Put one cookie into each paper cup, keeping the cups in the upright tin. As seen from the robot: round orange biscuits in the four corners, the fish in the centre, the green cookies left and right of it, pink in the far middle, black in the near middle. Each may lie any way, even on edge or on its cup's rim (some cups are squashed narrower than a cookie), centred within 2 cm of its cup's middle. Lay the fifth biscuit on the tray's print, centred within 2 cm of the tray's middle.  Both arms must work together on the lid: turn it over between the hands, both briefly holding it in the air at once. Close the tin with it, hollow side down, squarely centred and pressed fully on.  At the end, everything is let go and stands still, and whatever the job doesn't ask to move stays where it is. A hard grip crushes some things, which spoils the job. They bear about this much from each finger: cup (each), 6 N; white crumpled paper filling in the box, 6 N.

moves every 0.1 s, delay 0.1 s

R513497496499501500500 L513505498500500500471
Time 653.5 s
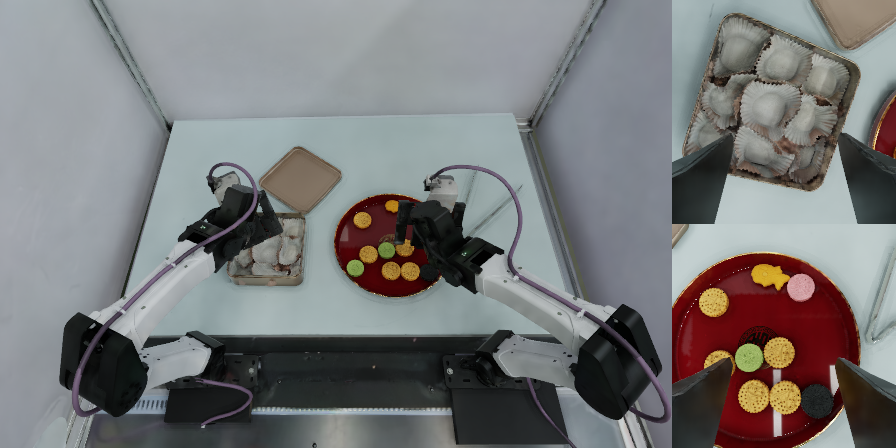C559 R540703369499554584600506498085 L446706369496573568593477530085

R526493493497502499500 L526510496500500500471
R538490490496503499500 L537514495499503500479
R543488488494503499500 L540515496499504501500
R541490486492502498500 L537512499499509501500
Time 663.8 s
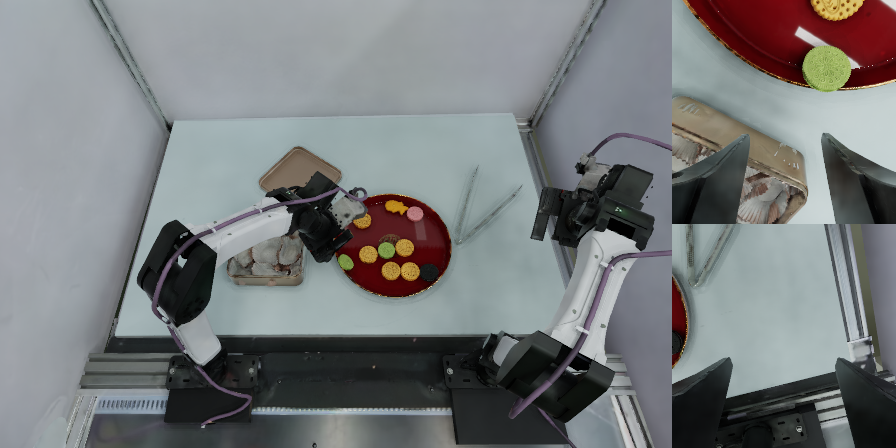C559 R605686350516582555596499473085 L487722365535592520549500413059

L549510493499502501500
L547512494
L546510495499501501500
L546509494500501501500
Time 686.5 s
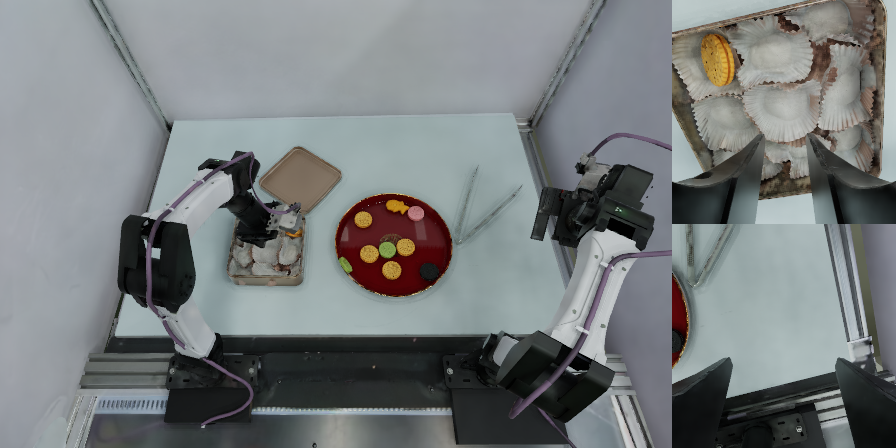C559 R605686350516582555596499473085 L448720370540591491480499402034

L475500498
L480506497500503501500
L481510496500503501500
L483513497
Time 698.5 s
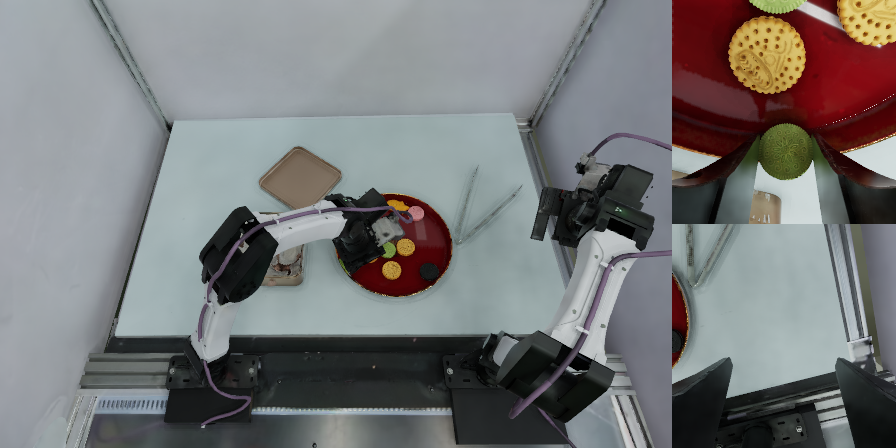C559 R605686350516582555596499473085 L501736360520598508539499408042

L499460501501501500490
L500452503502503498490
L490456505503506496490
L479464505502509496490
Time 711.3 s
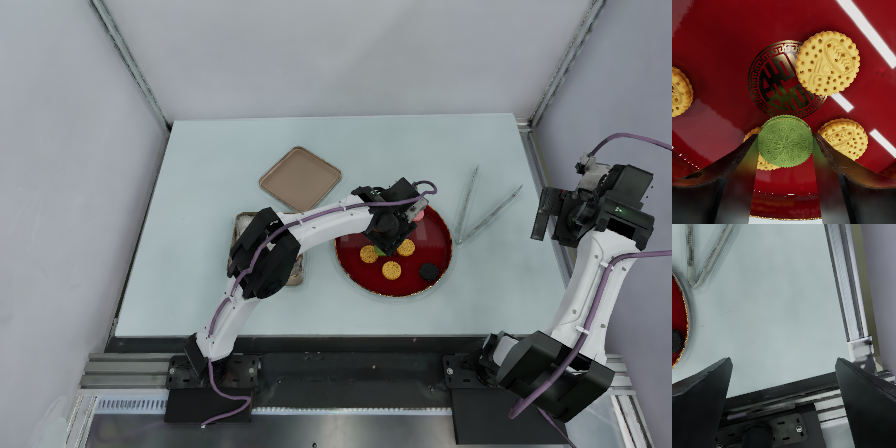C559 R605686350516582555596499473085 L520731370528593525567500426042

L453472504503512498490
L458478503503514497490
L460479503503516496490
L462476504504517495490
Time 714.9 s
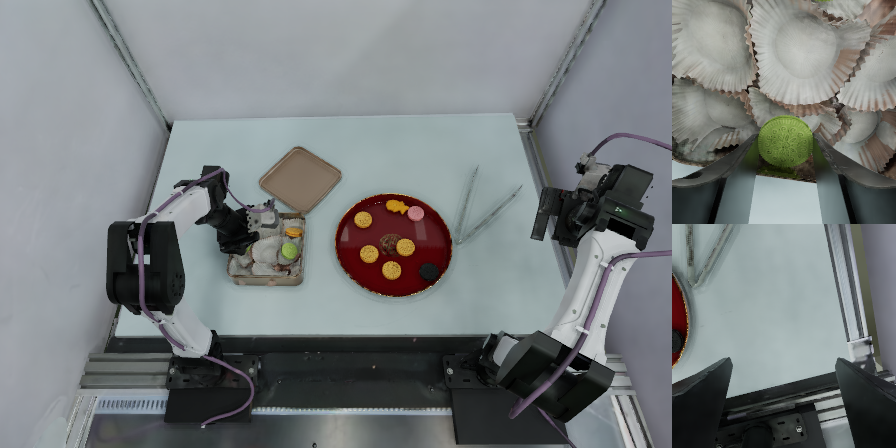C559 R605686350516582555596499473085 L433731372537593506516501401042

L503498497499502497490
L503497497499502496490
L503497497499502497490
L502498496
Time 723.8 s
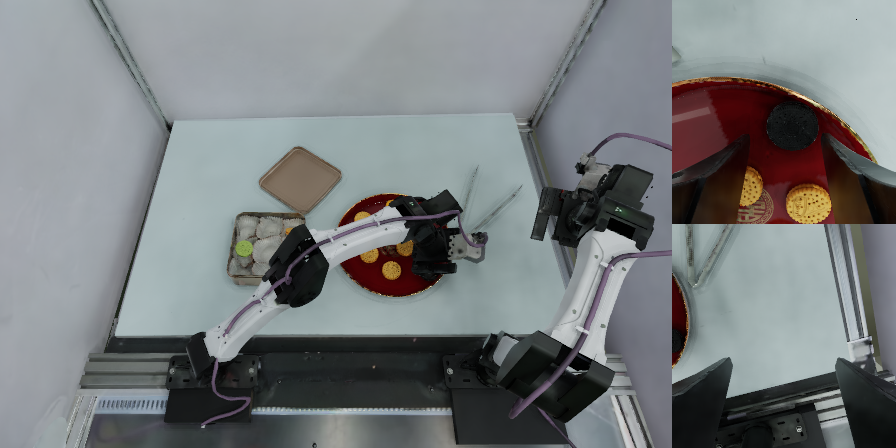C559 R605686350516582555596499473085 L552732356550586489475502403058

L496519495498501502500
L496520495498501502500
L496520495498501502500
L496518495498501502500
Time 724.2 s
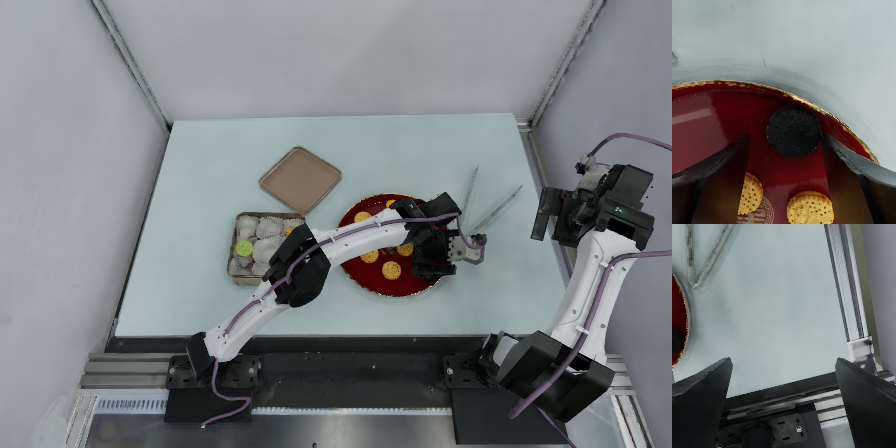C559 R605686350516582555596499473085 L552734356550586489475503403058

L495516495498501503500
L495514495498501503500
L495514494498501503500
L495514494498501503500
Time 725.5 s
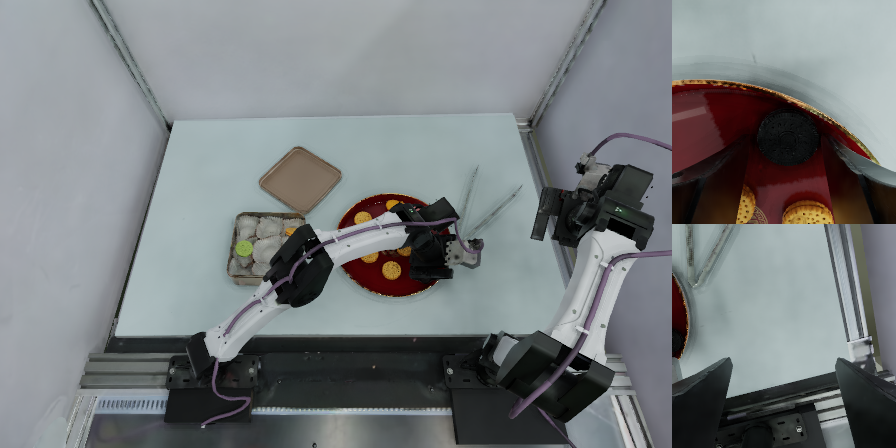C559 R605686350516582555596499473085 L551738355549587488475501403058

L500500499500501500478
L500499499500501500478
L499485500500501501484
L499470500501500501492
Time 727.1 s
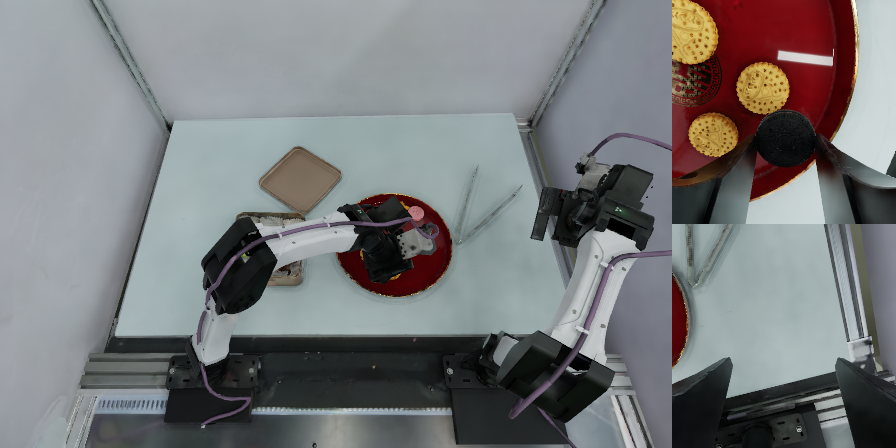C559 R605686350516582555596499473085 L519728351543590503516496401046

L463476523506465496490
L462478522506465496490
L461479522506465497490
L459480521506464497490
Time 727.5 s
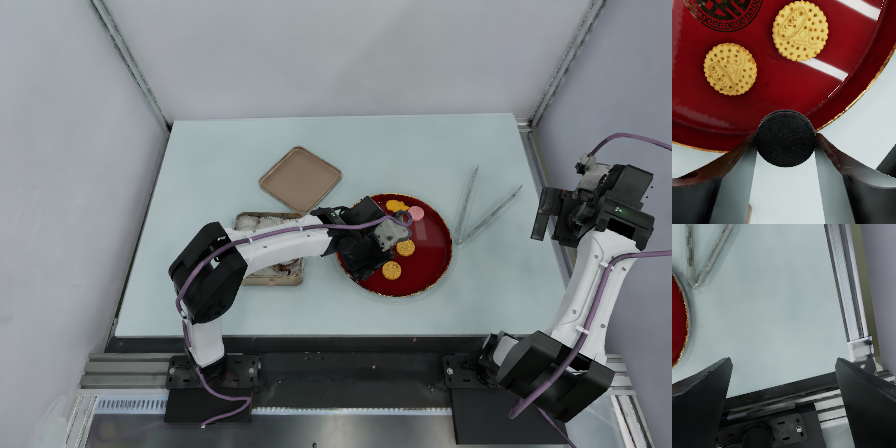C559 R605686350516582555596499473085 L507725353540590516543497410046

L458480520506464497490
L457481520506464497490
L455482520506465498490
L453483519506465498490
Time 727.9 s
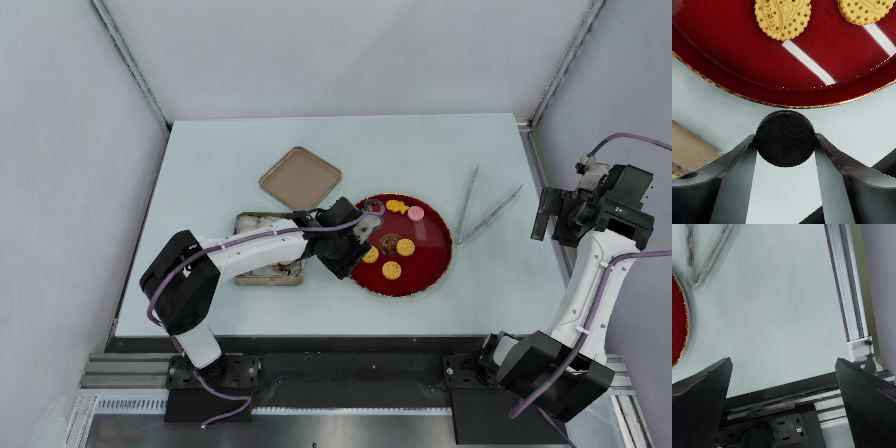C559 R605686350516582555596499473085 L494724354534590527567498426046

L451484518505466499490
L449486516505467500490
L448487515504469500490
L445489511503470501490
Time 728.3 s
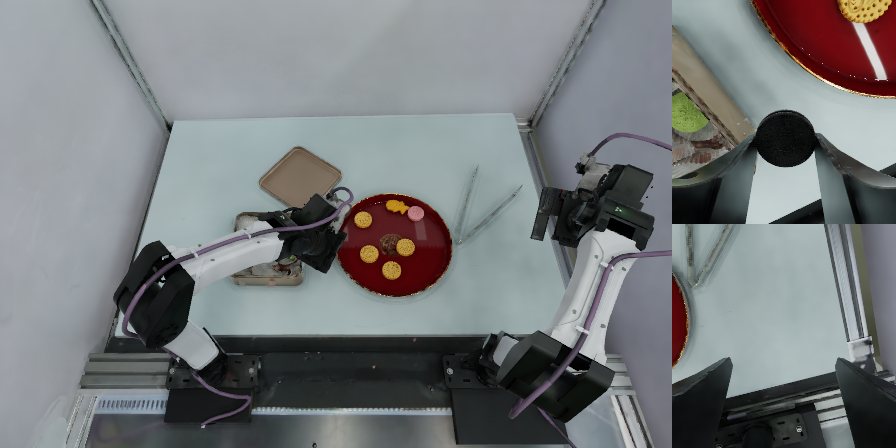C559 R605686350516582555596499473085 L481721357526589537585497447046

L444490510503473502490
L444490509503475502490
L444491508503480503490
L445492507502484503490
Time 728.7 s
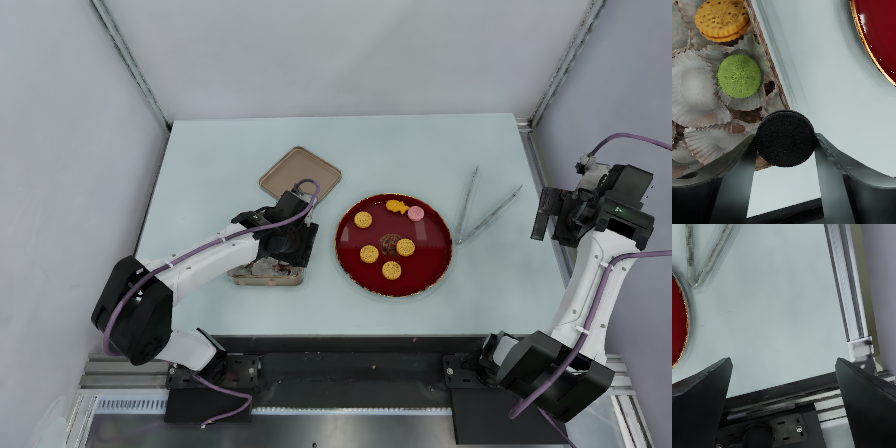C559 R605686350516582555596499473085 L467720359517589542595497468046

L459493505502489503490
L465500502502494503490
L471505498502498503490
L473508497502499503490
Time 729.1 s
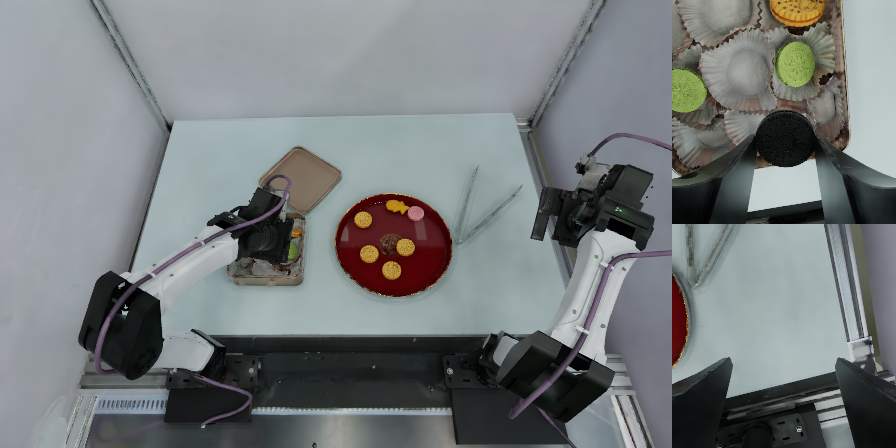C559 R605686350516582555596499473085 L455721360511590543598498479046

L481506502504499502490
L490503506506499500490
L496503507506499500490
L497501507506499500490
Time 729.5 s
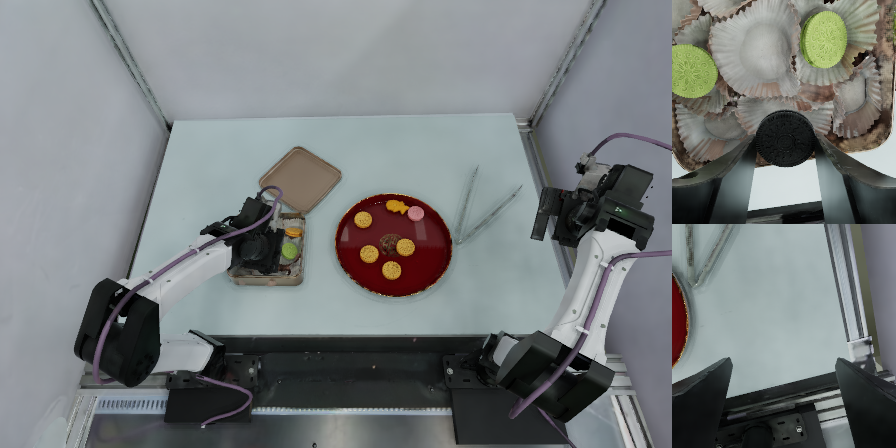C559 R605686350516582555596499473085 L449726356509591540598499479046

L498499508506499500490
L498499507506499500490
L498500506506498500490
L498500506506498500490
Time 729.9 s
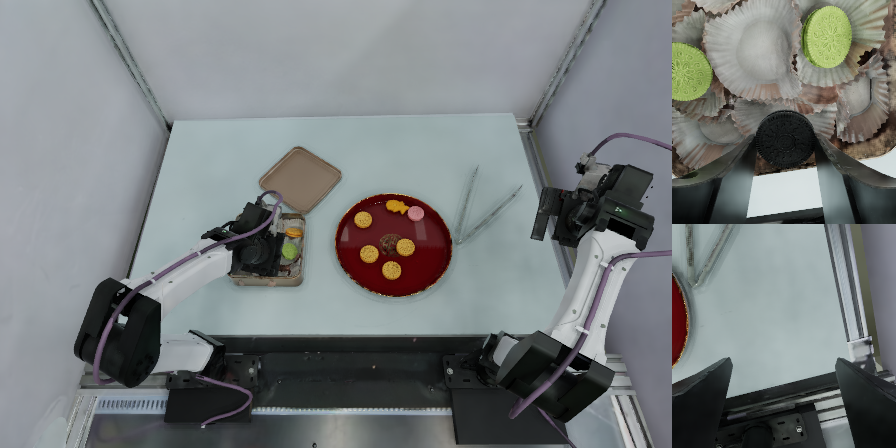C559 R605686350516582555596499473085 L449729356510591541598499479046

L498498506506498500490
L499495507505498500490
L498493507505498501490
L498493507504498501490
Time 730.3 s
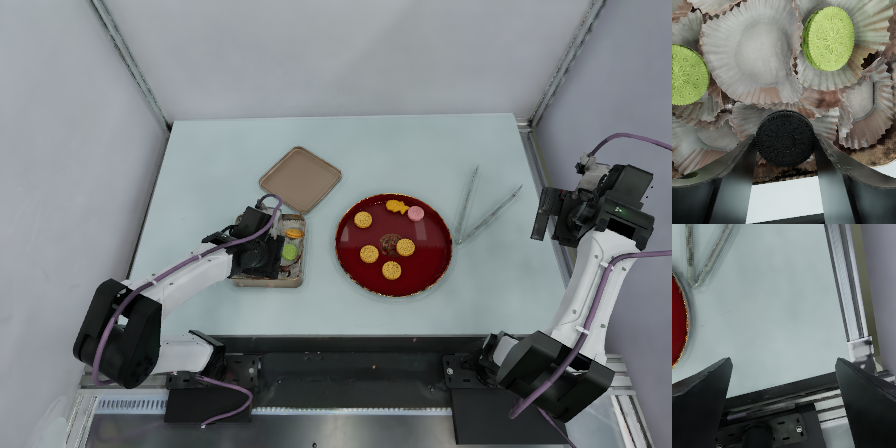C559 R605686350516582555596499473085 L449730355510590542598499478046

L498493507504498501490
L498493507504498501490
L498493507504498501490
L498493507504498501490
L498495506503499501490
L499496505
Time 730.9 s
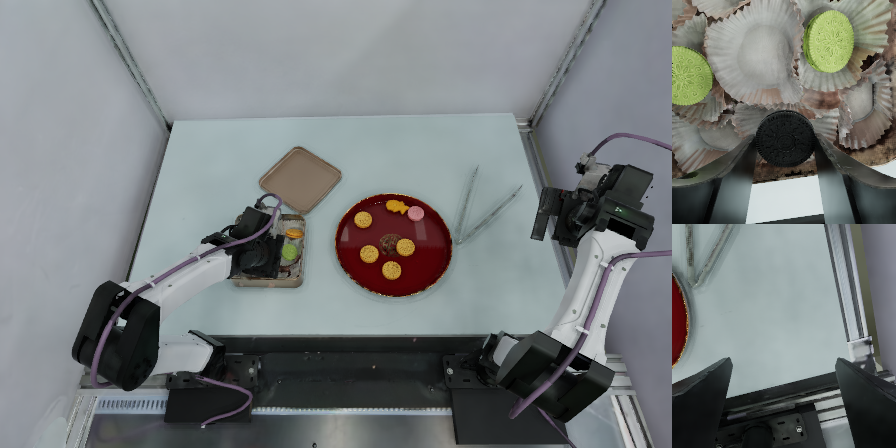C559 R605686350516582555596499473085 L449730356510589544598500479046

L500497504
L501497504
L501497503
L502497503
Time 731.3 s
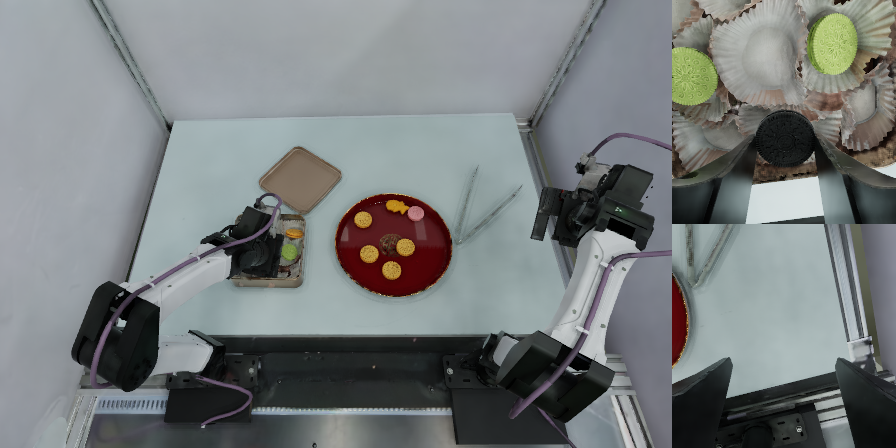C559 R605686350516582555596499473085 L448729356509589545598501479046

L502498503
L501498502
hold
hold
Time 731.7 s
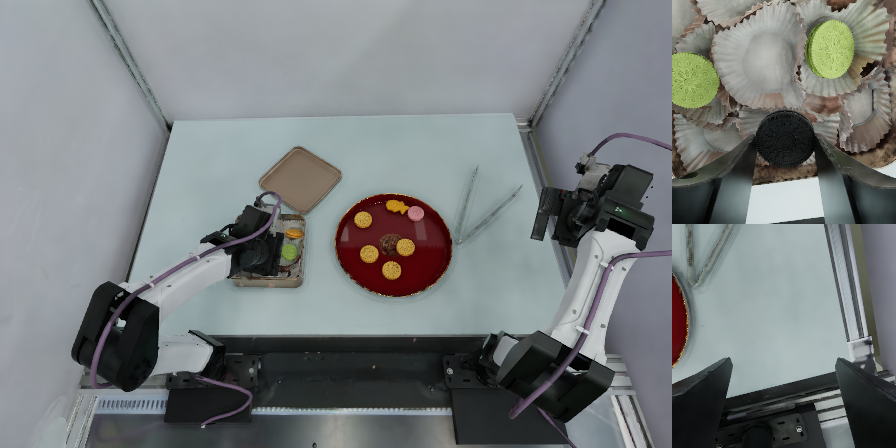C559 R605686350516582555596499473085 L449729357509589546598500479046

hold
L500500500500500499514
L500500500500500500506
L500486502
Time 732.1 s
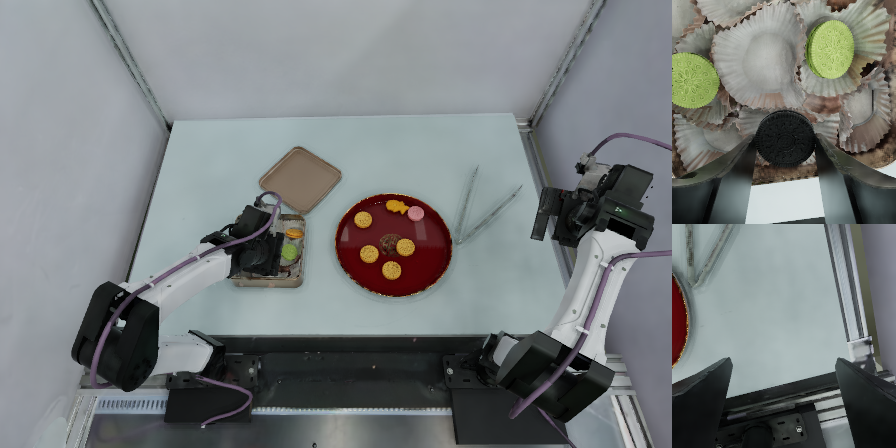C559 R605686350516582555596499473085 L449729357509589546598500479051

L500471504
L510466503
L518470498
L528489489494500502500
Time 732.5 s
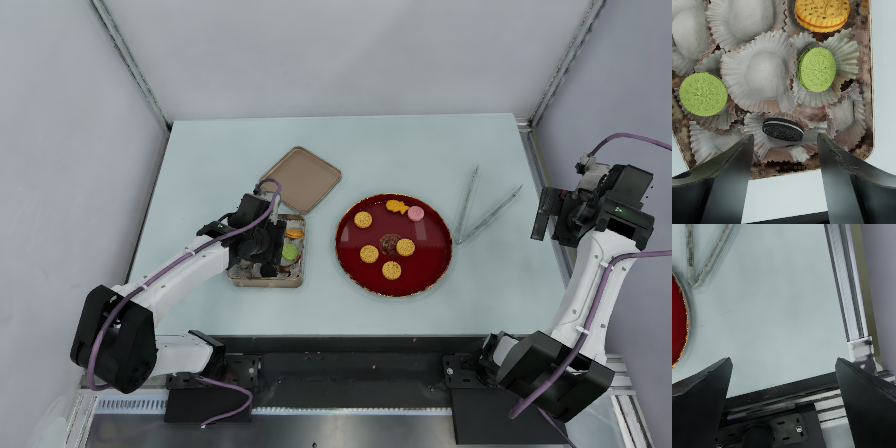C559 R605686350516582555596499473085 L452719362512586550598499479052

L534504485492498503500
L535514485491496504500
L535515487492495504500
L535511491494495503508
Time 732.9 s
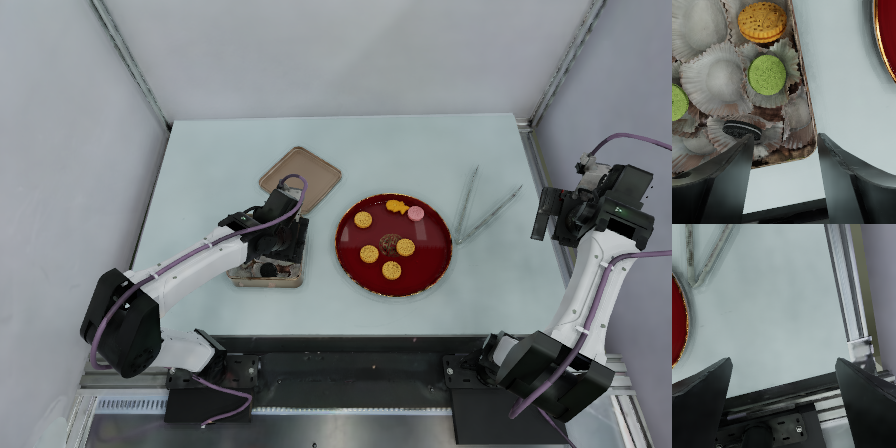C559 R605686350516582555596499473085 L465717360514587547597498475052

L536508494496494502508
L536509494496494503506
L536511493496495503500
L536514494495495504500
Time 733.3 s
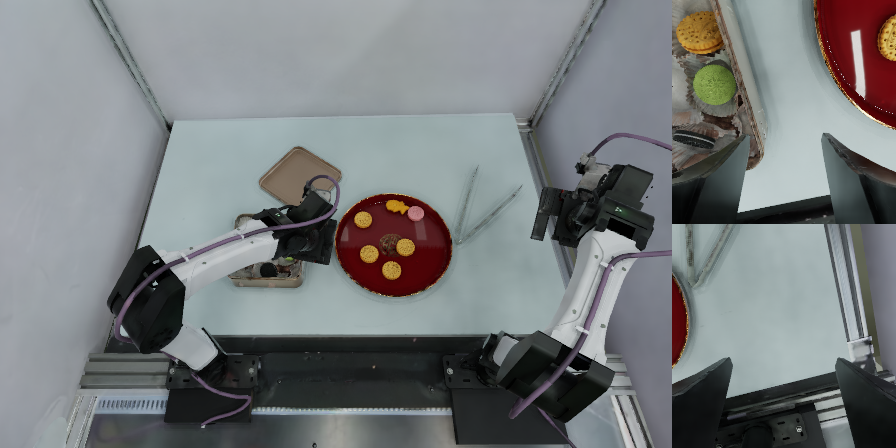C559 R605686350516582555596499473085 L480718359514588545597497475059

L534515494495495504500
L534516495495495504500
L533516495496495504500
L533516495496496505500
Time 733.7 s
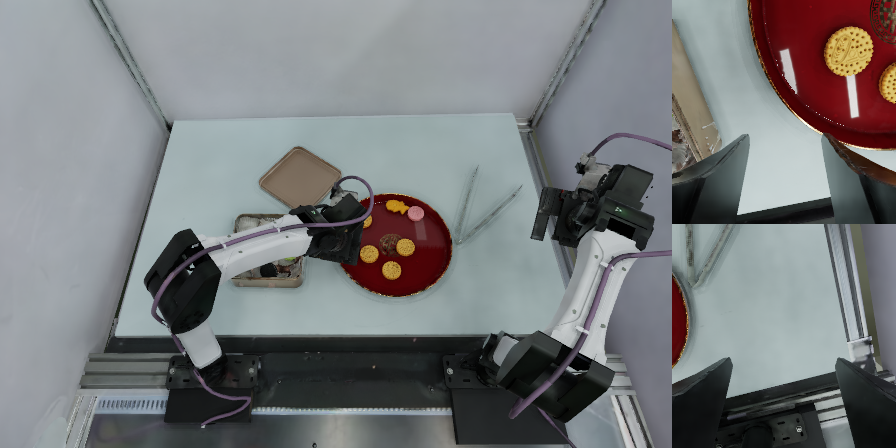C559 R605686350516582555596499473085 L495721359514589543597496476059

L533517495496496505500
L532518495496496506500
L531518494496496506500
L527519494496497506500
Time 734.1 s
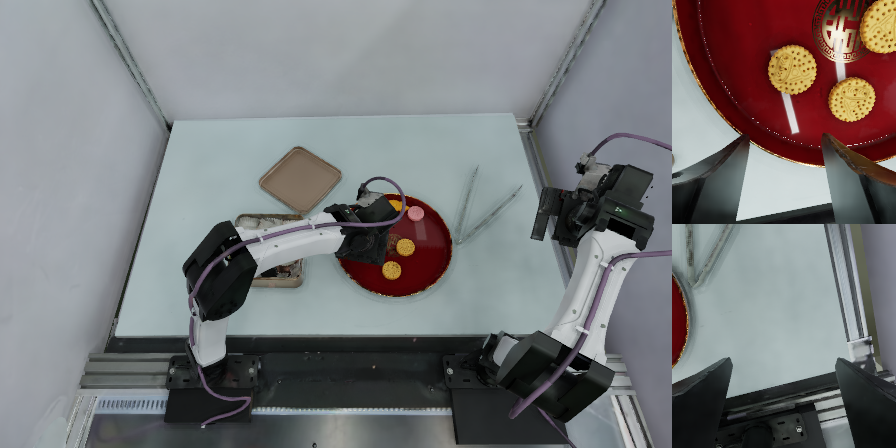C559 R605686350516582555596499473085 L510723360514590542597495477059

L522518494497497506500
L515517494497497507500
L504514494497497507500
L501514494497497507500
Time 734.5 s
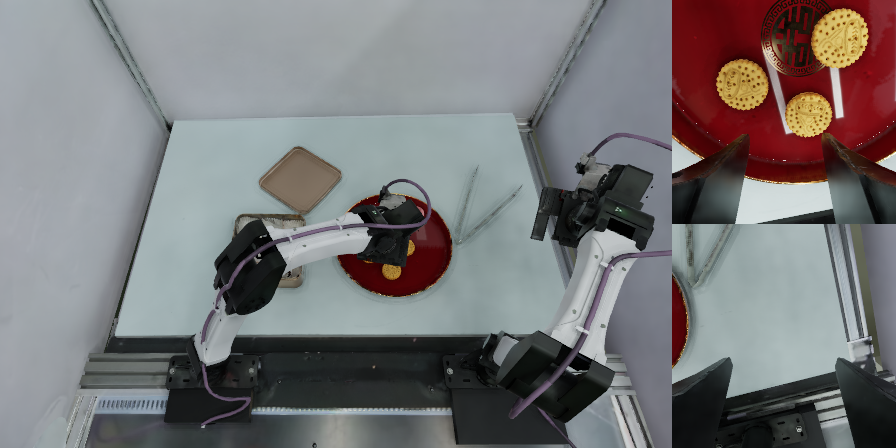C559 R605686350516582555596499473085 L521726359515590541597495477059

L498514494498497507500
L500514495498497506500
L499515494498498506500
L498514494498498507500
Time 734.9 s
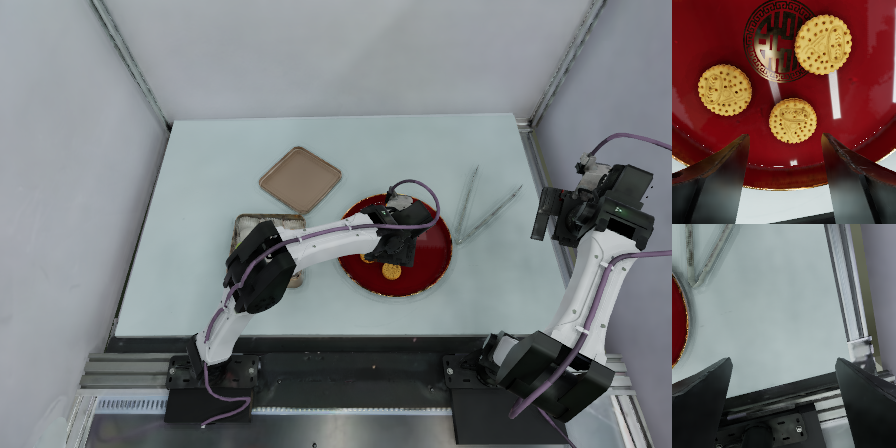C559 R605686350516582555596499473085 L525728359514590541597495478059

L497513495498498507500
L498513495498498506500
L497514494498499507500
L494513494498499507500
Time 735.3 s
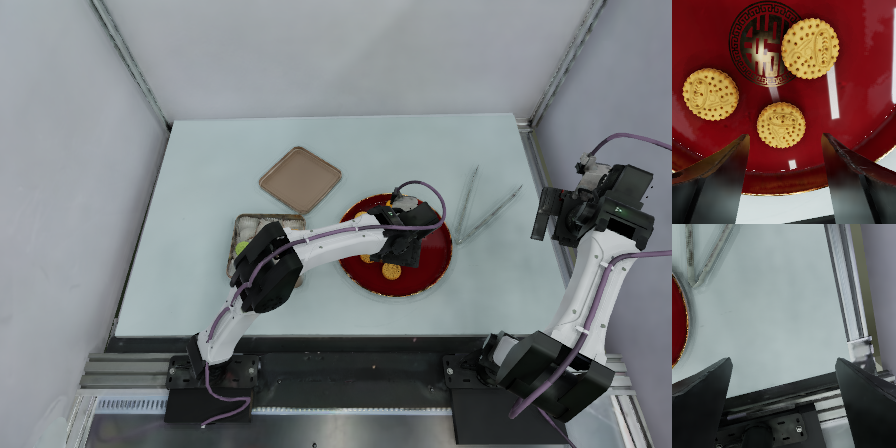C559 R605686350516582555596499473085 L528729359514590541598494479059

L492512494498499507500
L489511494498498507500
L488510495498498506500
L490509496499498505500
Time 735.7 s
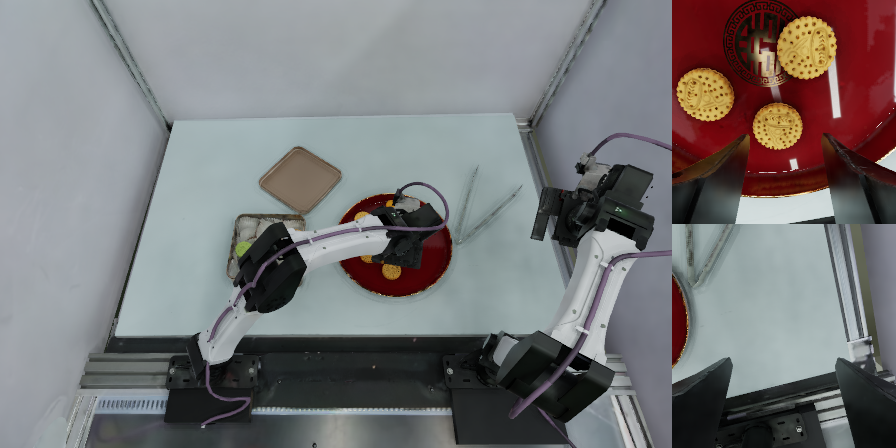C559 R605686350516582555596499473085 L528730359512591540598496479059

L493507497499499504500
L495505498
L497504498
L498502499
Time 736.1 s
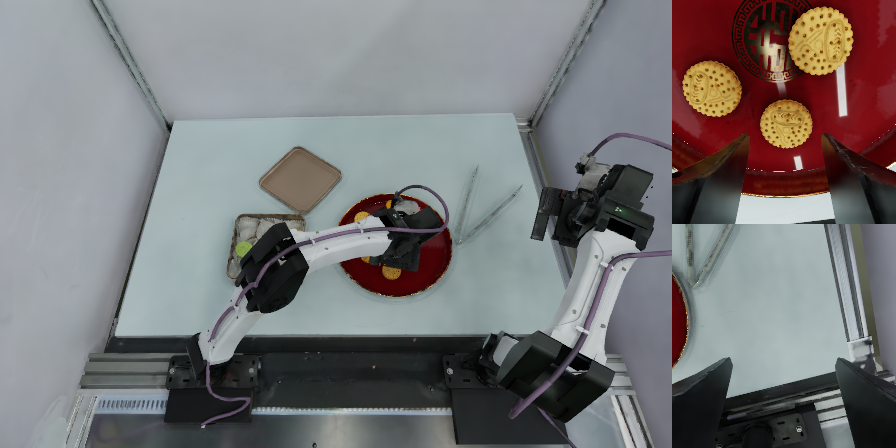C559 R605686350516582555596499473085 L526731358508591540598500480059

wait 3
L501505500
L501509501
L502513501
L502514501
L503515501
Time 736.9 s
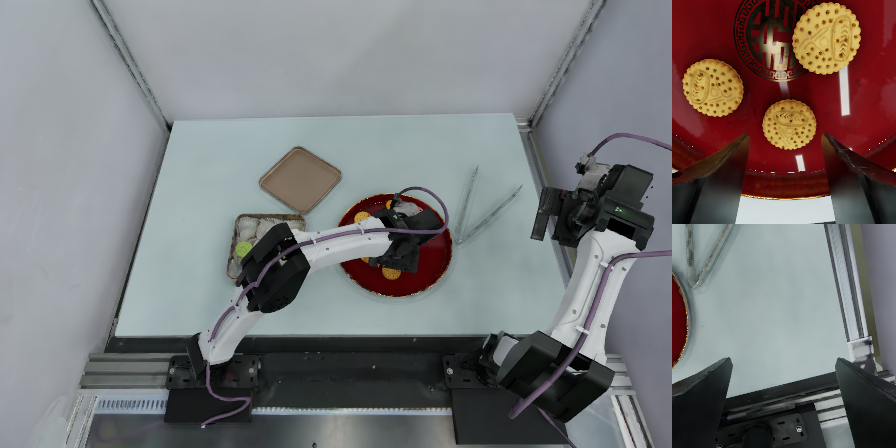C559 R605686350516582555596499473085 L526733358507592539598501480059

L503514501
L503514501
L503514501
L503512501
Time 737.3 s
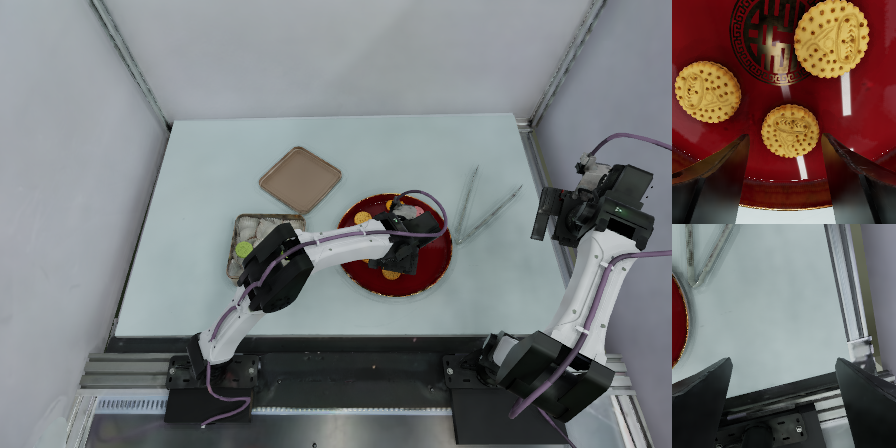C559 R605686350516582555596499473085 L525736358507592539598501480059

L504509502
L504506502
L503505502
L503504501
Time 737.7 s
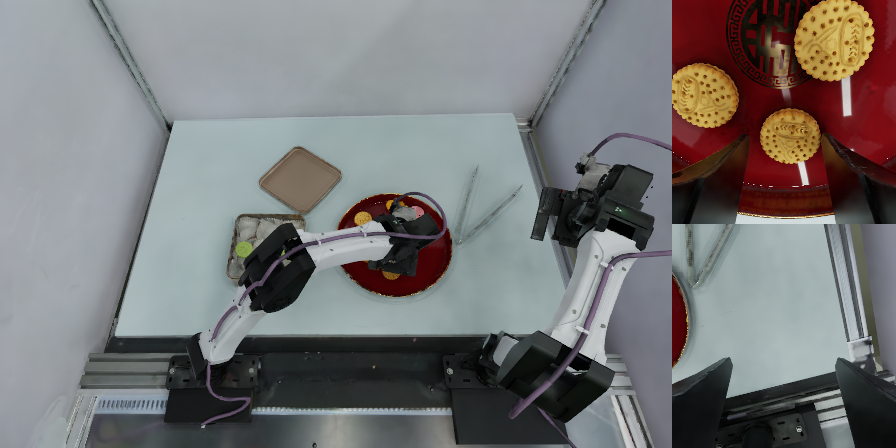C559 R605686350516582555596499473085 L526737358507592539598501480059

L503504501
L502504501
L501503500
L500502500
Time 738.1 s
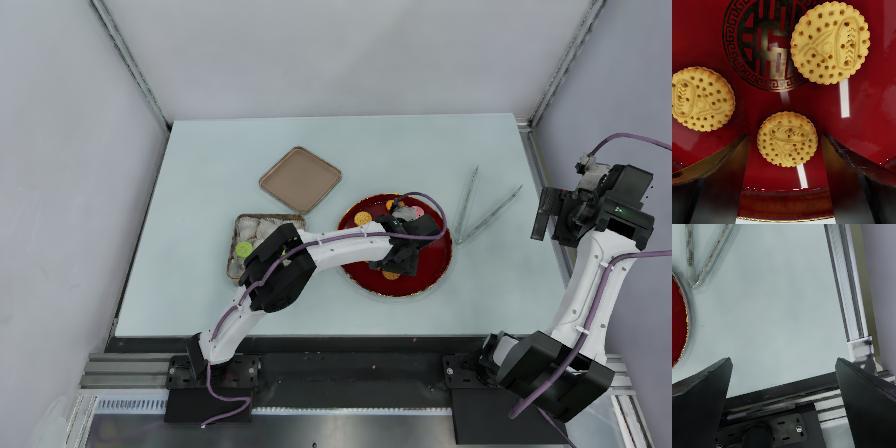C559 R605686350516582555596499473085 L526738358508592539598500480059

hold
hold
hold
hold
L500500500500500500479
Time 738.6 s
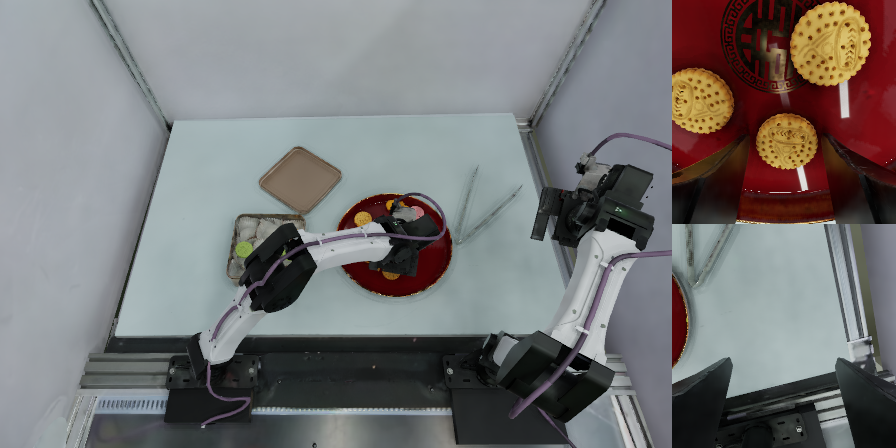C559 R605686350516582555596499473085 L526738358508591540598500480059

L500500500500500500479
L500485500500500500484
L499471499500500500492
L493459500500500500492
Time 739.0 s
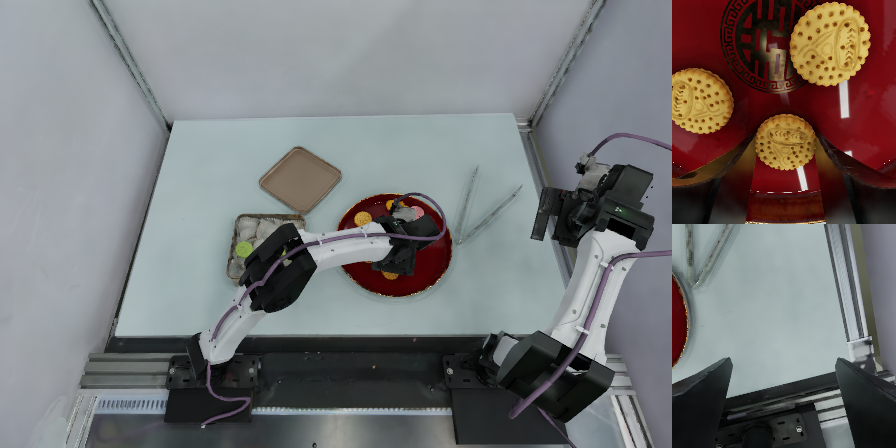C559 R605686350516582555596499473085 L526738358508592539598500480046

L489448501500499499492
L476450501
L464451503501498497490
L456458504502498497490
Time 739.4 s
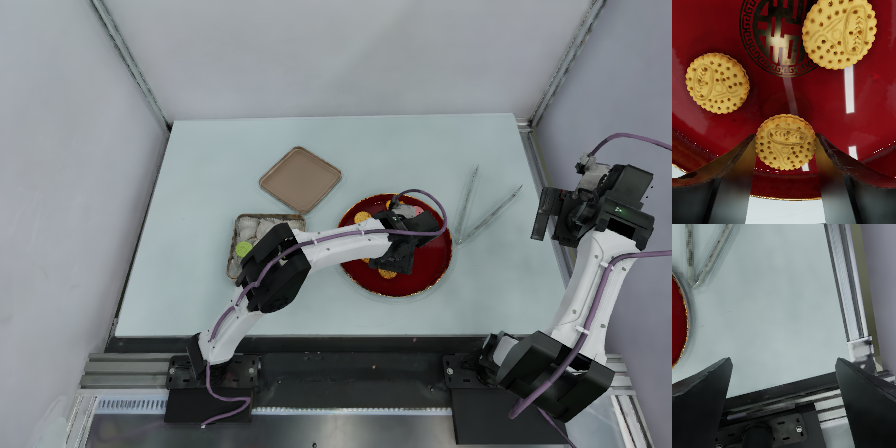C559 R605686350516582555596499473085 L523732357506592538598502480046

L450469506501497498490
L453477507501498497490
L456482507501499497490
L458481506502499496490
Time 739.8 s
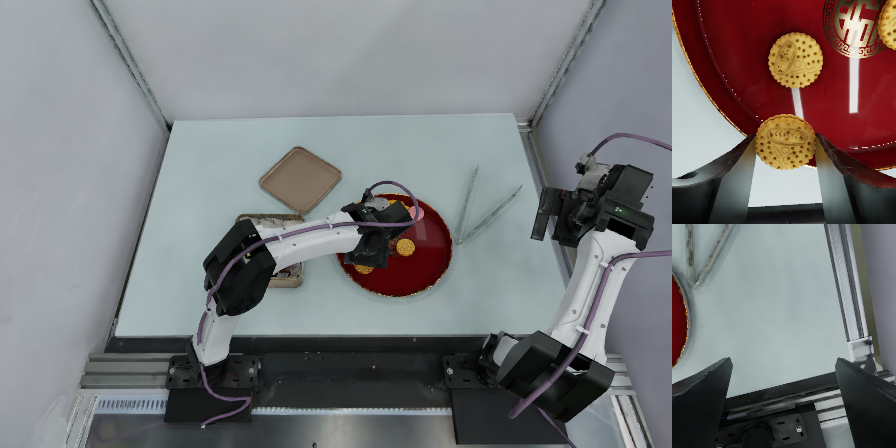C559 R605686350516582555596499473085 L507726357502592538599504485046

L461479506502499495490
L461478506502499494490
L461480506502499495490
L460482505502500495490
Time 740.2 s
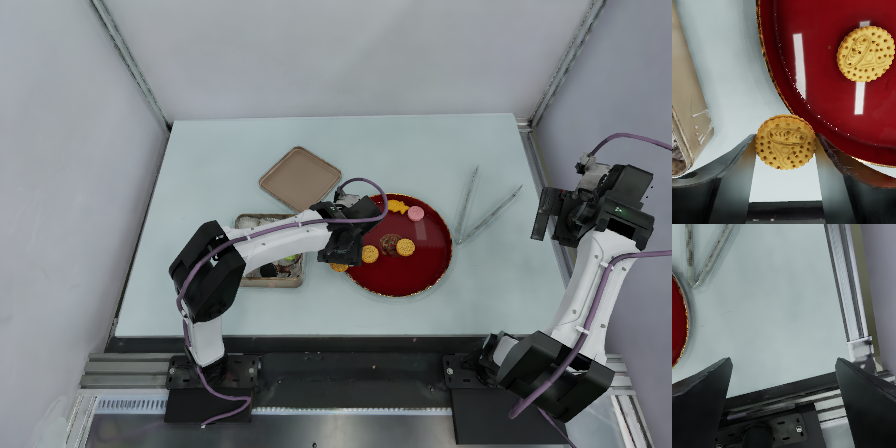C559 R605686350516582555596499473085 L492724358501592539599504489046

L460484505502500496490
L459486504502500496490
L460486505502500496490
L459488504501501496490
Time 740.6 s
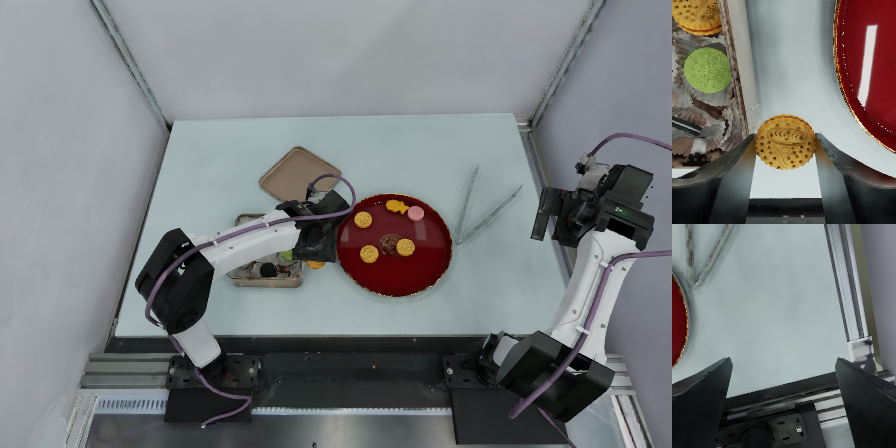C559 R605686350516582555596499473085 L478722359499592539600504493046

L460489504501501496490
L459490503501501496490
L460490503502502496490
L460491503502502496490
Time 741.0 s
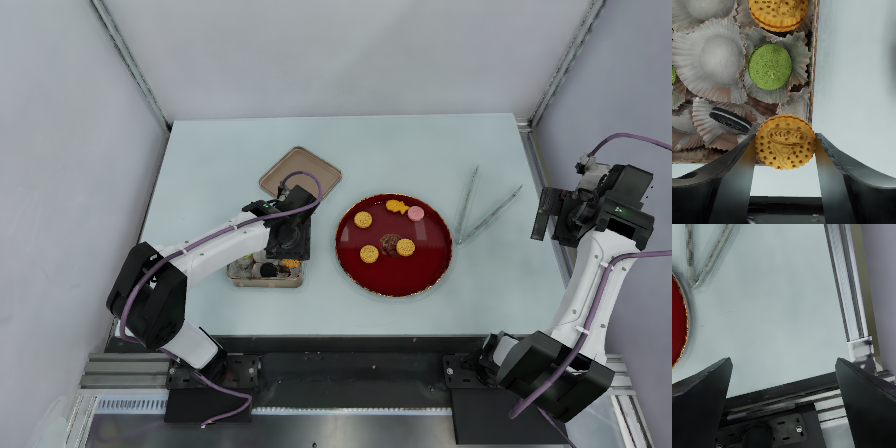C559 R605686350516582555596499473085 L463721360498592539600503497046

L460491504502503497490
L460492504502504497490
L461492504502505497490
L475493503502505497490
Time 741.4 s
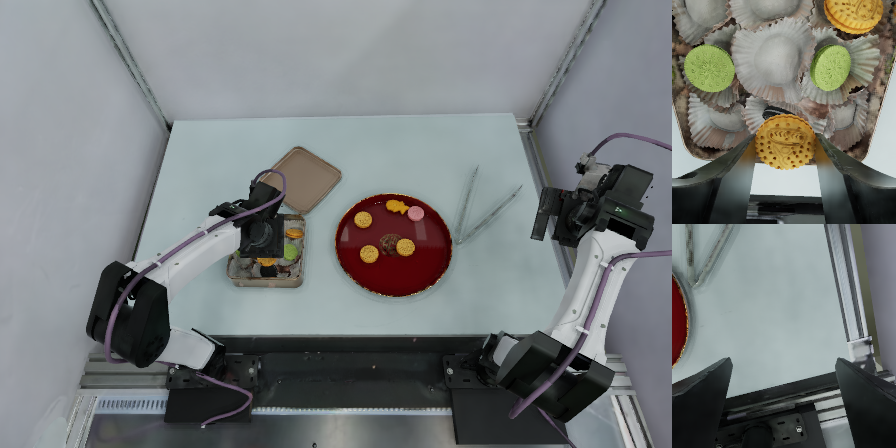C559 R605686350516582555596499473085 L448721361497592538600503500046

L480497500502506497490
L484502499502506497490
L482506497502506497490
L487501500503504497490
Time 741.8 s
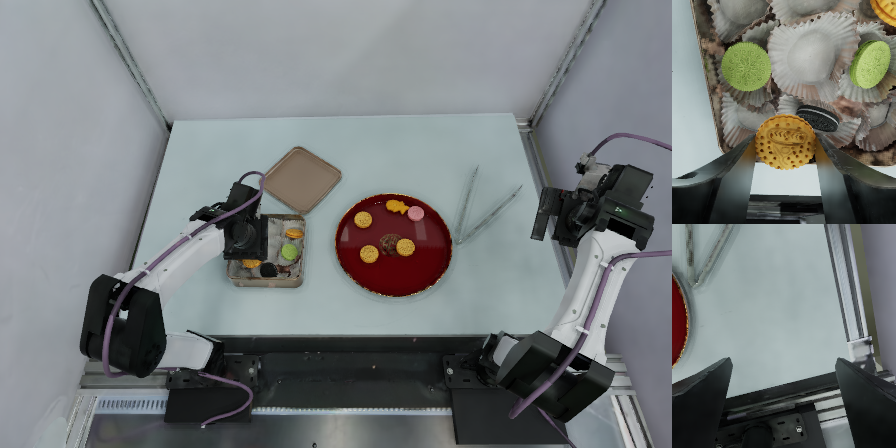C559 R605686350516582555596499473085 L440722360498593537600503499046

L494501502504504497490
L499501502504504497490
L499504500504504497490
L499503500504503497490
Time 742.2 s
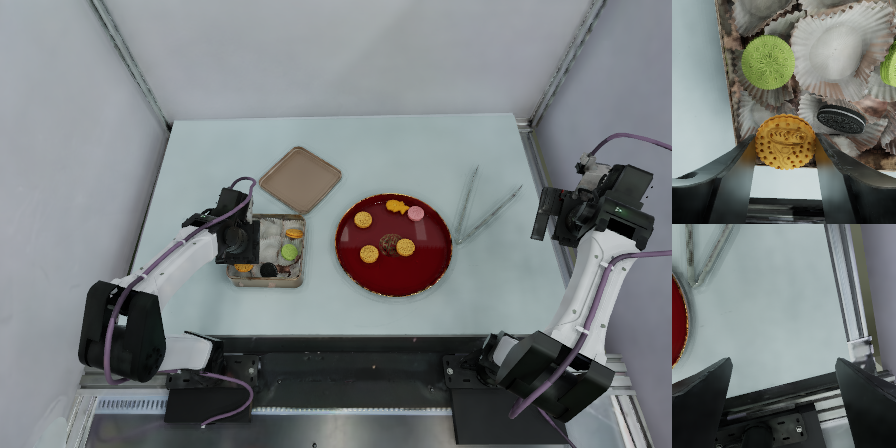C559 R605686350516582555596499473085 L435725358497593537600503499046

L499501502504503496490
L499500504505502496490
L499500504504502496490
L500501502504502497490
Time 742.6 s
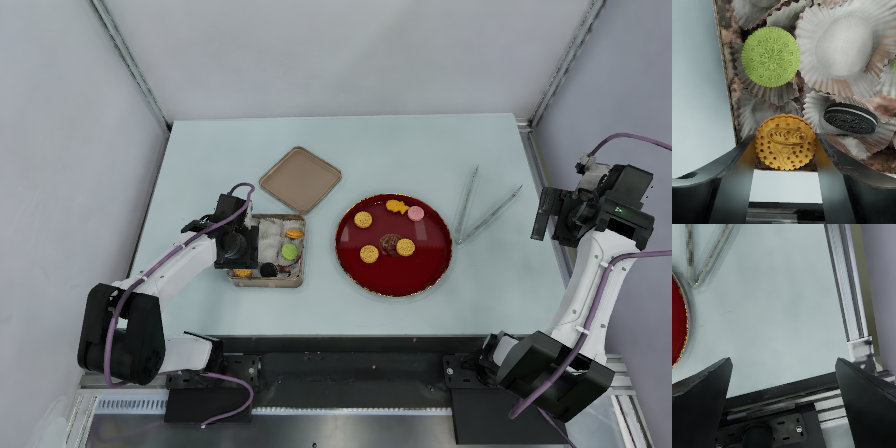C559 R605686350516582555596499473085 L434728357498593537600503498046

L501498503504503497490
L502496504504502497490
L503494505504502497490
L503494505504502497490
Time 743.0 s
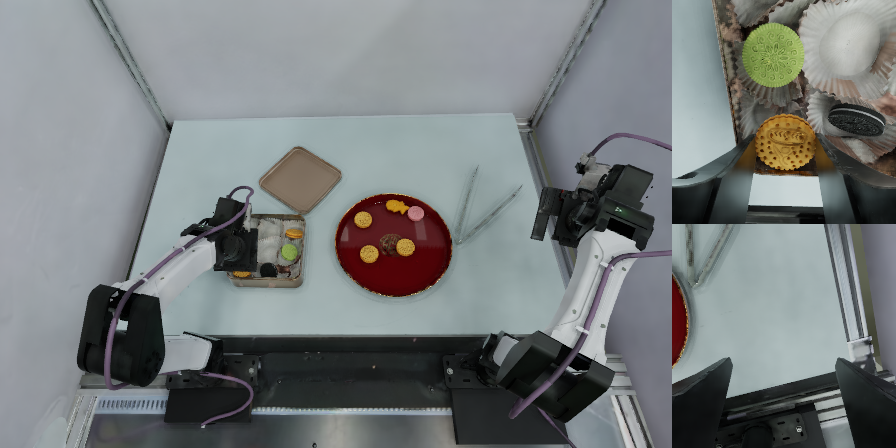C559 R605686350516582555596499473085 L434729356498593537600503497046

L503494504503502497490
L502494504503502497490
L502495504503502497490
L502497503502501498490
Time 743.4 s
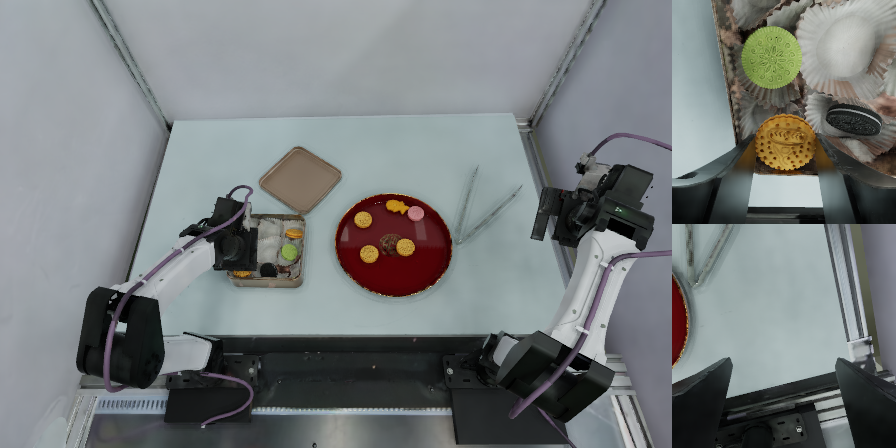C559 R605686350516582555596499473085 L434728357500592539600502497046

L502499502
hold
hold
hold
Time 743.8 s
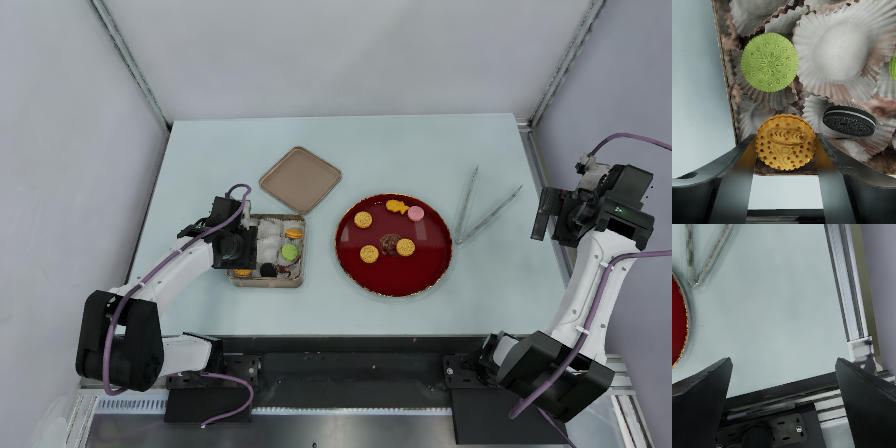C559 R605686350516582555596499473085 L434728358501591540600500496046

hold
L500501500500500500514
L499501499500500500506
L501487501
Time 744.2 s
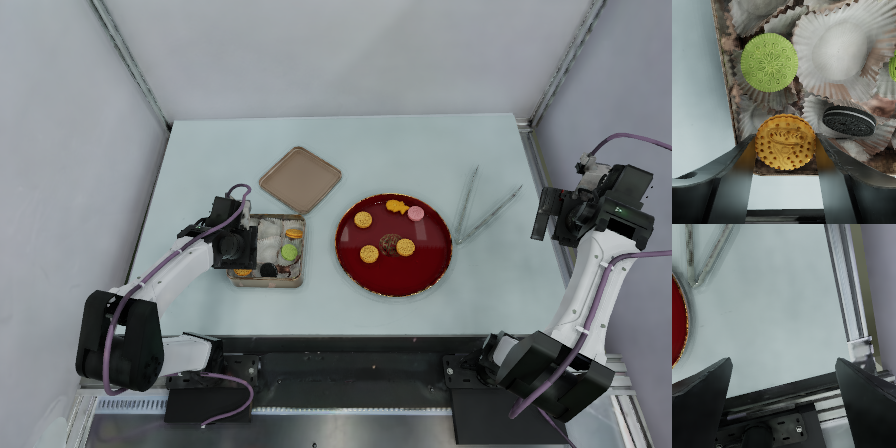C559 R605686350516582555596499473085 L434728358502591541600500496052

L503474502
L515467504499501500500
L524464507500502500500
L536476504499505500500
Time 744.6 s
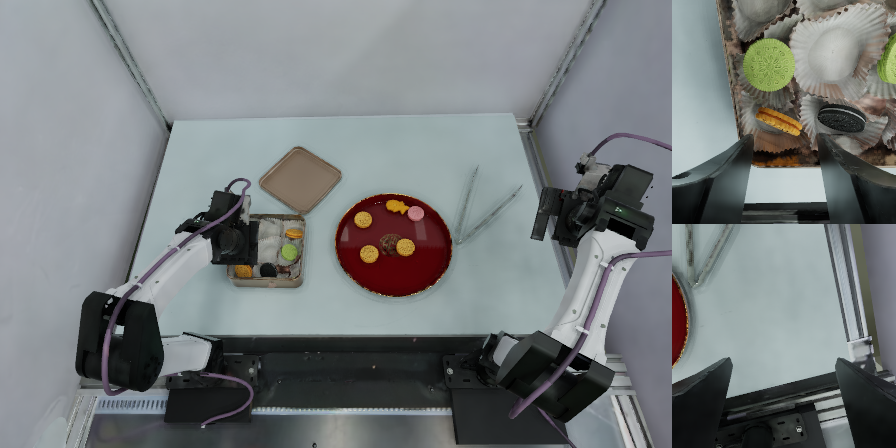C559 R605686350516582555596499473085 L436722360503591542600500494052

L539491500497506501500
L539500499496507502500
L539500502498508502500
L540496506500509501508
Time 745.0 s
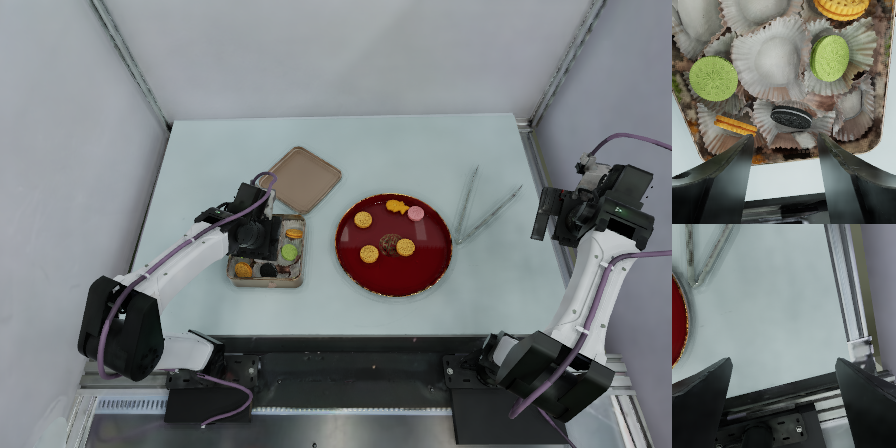C559 R605686350516582555596499473085 L449720360508592539598499483052

L541494508501510501508
L543494510502512500506
L544495511502513500500
L545495512503514500500
